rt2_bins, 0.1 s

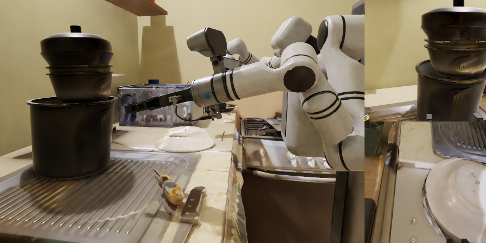R 322 -160 82, 21 51 -83, 97 0 25, 15. L 430 327 182, 94 -25 -25, -25 -97 1, 62. Camera 213 907 262, 20 -96 -18, -98 -20 -1

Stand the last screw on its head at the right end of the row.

0 134 136 128 117 128 135 190 128 128 128 128 128 128 0
